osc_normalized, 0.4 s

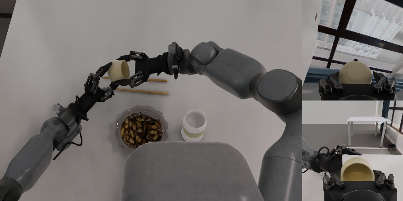R 591 121 209, 3 93 -36, 100 -3 0, 76. L 597 114 212, 69 -68 26, 0 36 93, 85. Camera -45 6 1373, 42 0 -91, -1 -100 0

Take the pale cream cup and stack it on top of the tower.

[0.042, -0.044, 0.020, 0.002, 0.001, 0.005, 0.20, -0.049, 0.043, -0.013, 0.000, 0.000, 0.000, -1.00]
